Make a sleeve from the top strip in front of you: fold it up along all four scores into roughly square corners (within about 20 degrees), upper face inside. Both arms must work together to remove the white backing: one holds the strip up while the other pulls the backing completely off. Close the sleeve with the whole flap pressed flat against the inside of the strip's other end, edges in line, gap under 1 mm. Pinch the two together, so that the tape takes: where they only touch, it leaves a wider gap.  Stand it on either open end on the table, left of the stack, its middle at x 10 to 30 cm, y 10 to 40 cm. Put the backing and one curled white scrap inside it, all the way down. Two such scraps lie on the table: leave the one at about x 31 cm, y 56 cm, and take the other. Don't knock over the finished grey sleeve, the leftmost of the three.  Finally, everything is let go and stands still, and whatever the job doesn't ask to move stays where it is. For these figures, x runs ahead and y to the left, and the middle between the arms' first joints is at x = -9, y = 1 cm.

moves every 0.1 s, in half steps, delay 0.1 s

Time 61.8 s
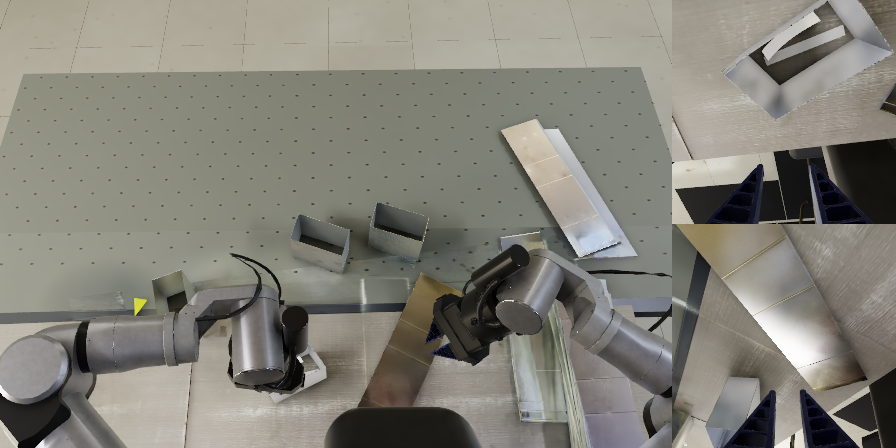C563 R542760319467595500551517415019e618694280 L469756300497600496599503483034e411677289

L489510515492532506495
L491510518494534504495
L491510520494534504500
L489512517492532504500
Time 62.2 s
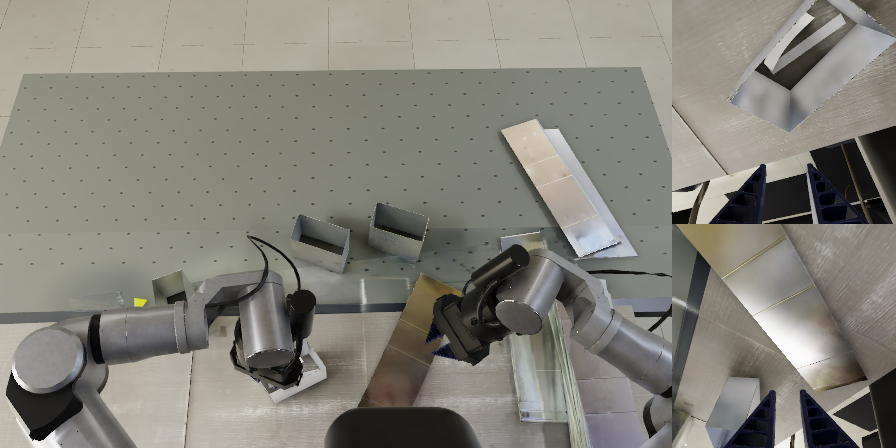C563 R542760319467595500551517415019e618694280 L467758303492599493591504458030e414679292

L489512517492532504500
L489514515494532506500
L491516516494532506500
L491514516492534504500e519494511
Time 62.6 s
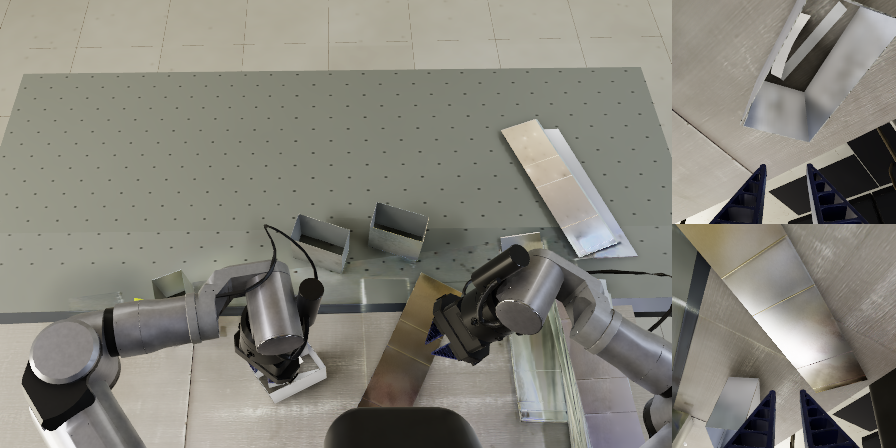C563 R542760319467595500551517415019e618694280 L465760307486599491578505437030e417681294

L489514517492532504494e519490511
L489514519494532504494
L491516518494530504495
L493514514496526504500
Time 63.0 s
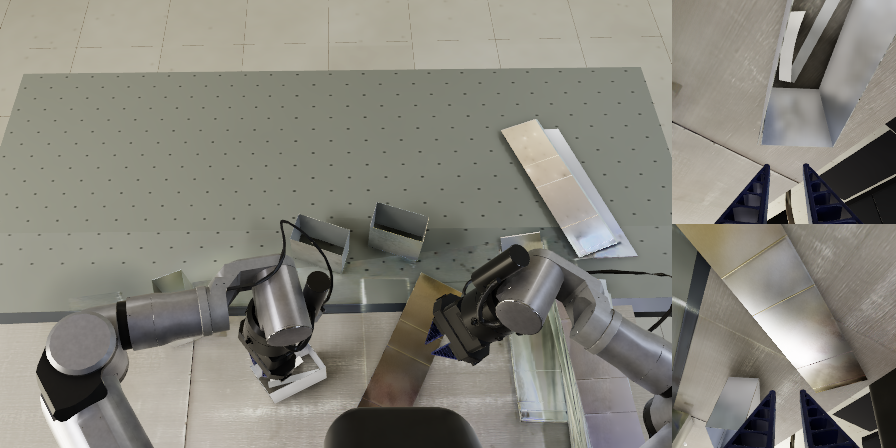C563 R542760319467595500551517415019e618694280 L463763311482598489560503420025e420681296

L494512510496520504500
L496506504498510502500
L498506506498510502500e510486504
L496510508496516502500e514484505
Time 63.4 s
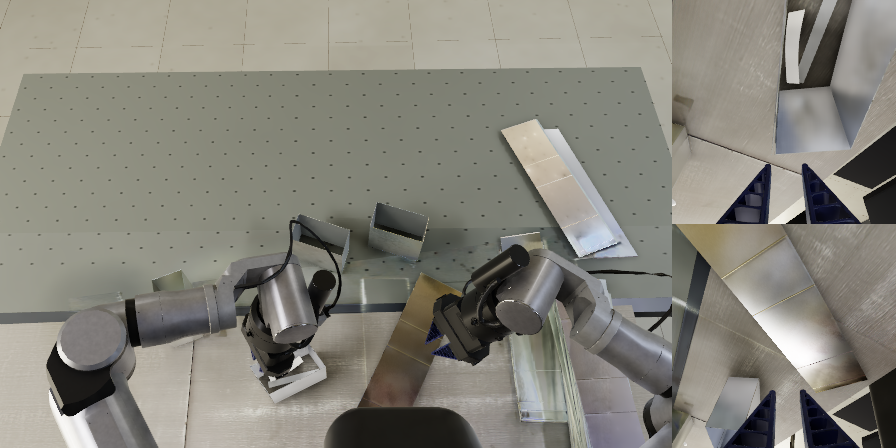C563 R542760319467595500551517415019e618694280 L462765312479597490551502414024e423681297

L494508510496518502500
L496508508496516502500
L500504504498508502500
hold
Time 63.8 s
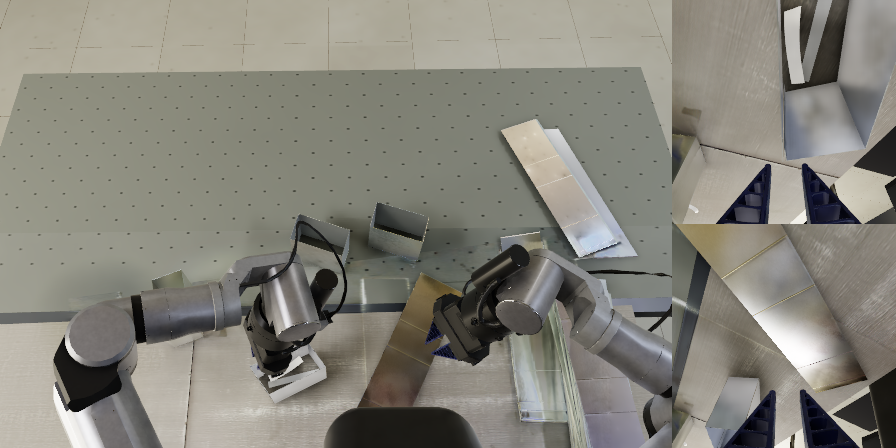C563 R542760319467595500551517415019e618694280 L461767314477597490541500409024e424680298

hold
hold
L500510500
L500520500500502500500
L498518498
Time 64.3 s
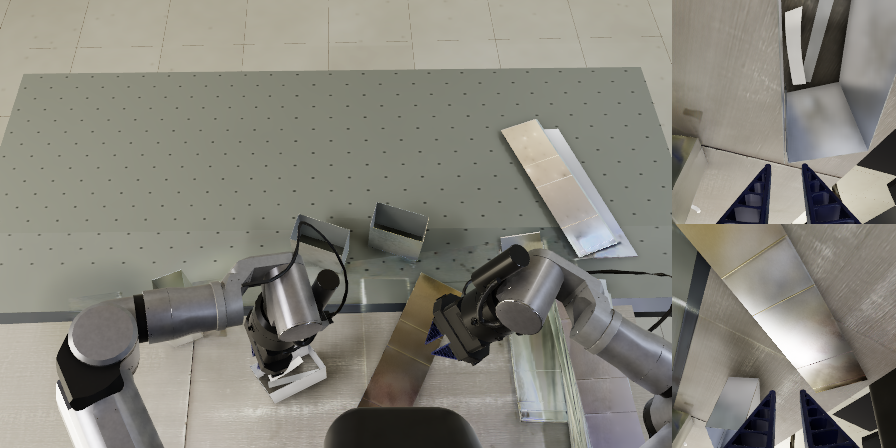C563 R542760319467595500551517415019e618694280 L461768314476597490541501409024e425681298

L498516496500500500493
L500516498500500500493
L500518496
L500514498
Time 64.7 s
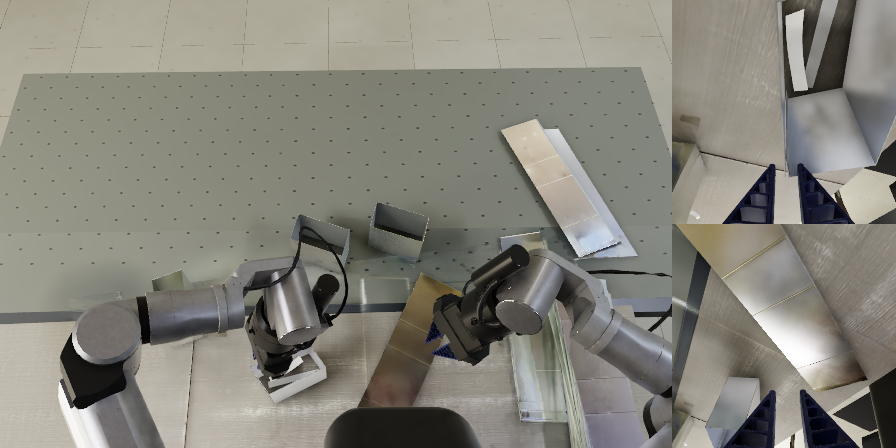C563 R542760319467595500551517415019e618694280 L461771314476597490541501409018e425682298

L498508498500502500492
L500504498500502500492e500492500
hold
hold
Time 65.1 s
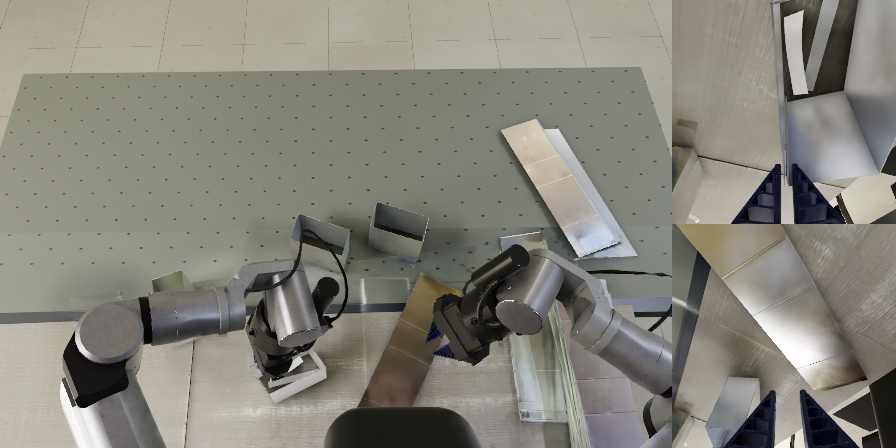C563 R542760319467595500551517415019e618694280 L461772314476597491540501408010e425682298

hold
hold
L496500498
L494502496
L492502496
